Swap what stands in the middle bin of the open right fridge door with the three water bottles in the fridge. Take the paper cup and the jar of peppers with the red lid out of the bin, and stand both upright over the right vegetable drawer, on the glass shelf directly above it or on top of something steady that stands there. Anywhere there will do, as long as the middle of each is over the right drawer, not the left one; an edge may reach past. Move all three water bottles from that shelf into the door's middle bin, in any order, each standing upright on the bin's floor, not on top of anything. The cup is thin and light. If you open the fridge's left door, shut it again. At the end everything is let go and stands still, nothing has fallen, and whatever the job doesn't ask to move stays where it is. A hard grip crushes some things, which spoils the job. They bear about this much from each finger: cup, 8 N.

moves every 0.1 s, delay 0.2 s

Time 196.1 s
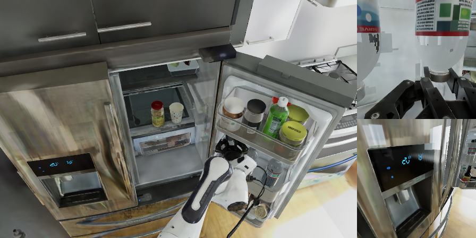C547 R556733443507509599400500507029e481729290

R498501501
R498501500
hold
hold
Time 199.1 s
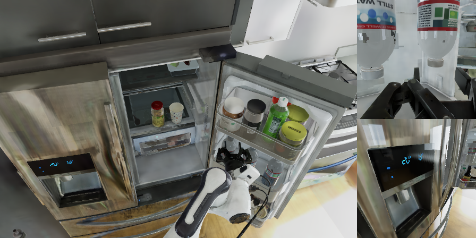C547 R556732430507510599400500507056e475734282

R491500473
R493500476
R494499479
R495499482
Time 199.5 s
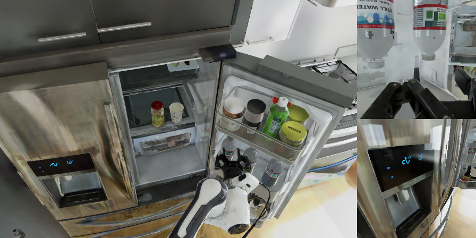C547 R554732422507510599400500507056e471739275

R495499484
R495498485
R496498485
R496498485
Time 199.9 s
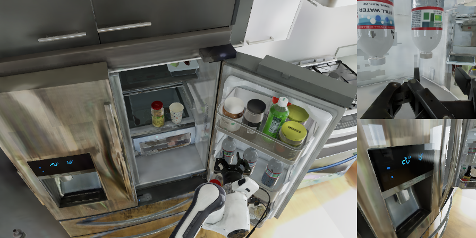C547 R553732418507510599400500507056e468742273

R497498488
R497499491
R498499493
R499499494
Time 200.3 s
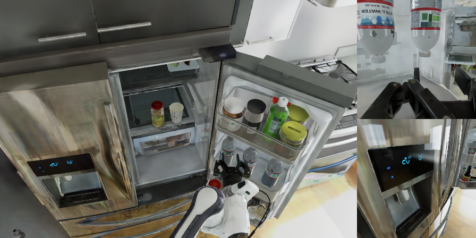C547 R552732416507510599400500507056e467744271

R499498495
R499498495
R499498496
R499499497
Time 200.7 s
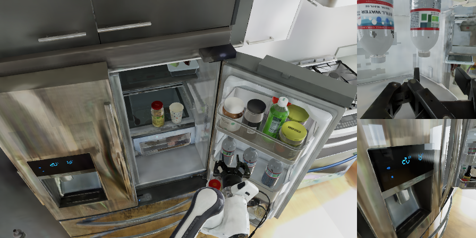C547 R552732415507510599400500507056e466745271

hold
hold
hold
hold
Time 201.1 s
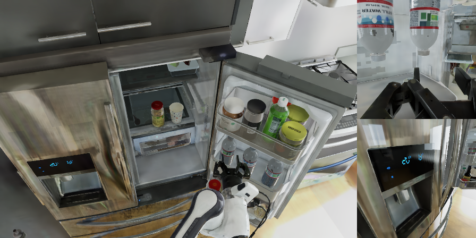C547 R551731414507509599400500507056e466745270

hold
hold
hold
hold
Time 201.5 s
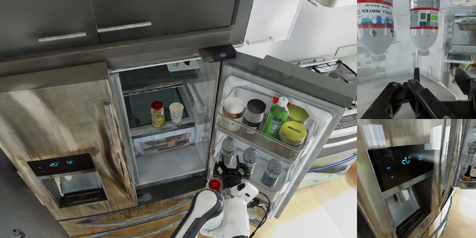C547 R551732414506509599400500506056e466745270

hold
hold
hold
hold
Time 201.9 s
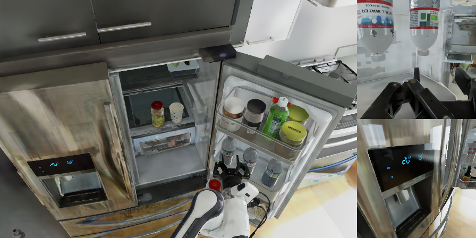C547 R551732414506509599400500506056e466745270

hold
hold
hold
hold
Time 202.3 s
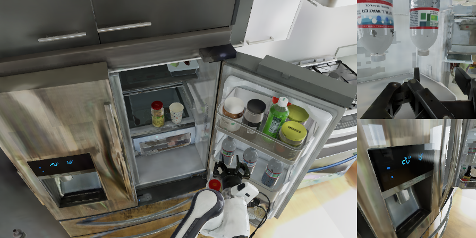C547 R551732414506509599400500506056e466745270

done
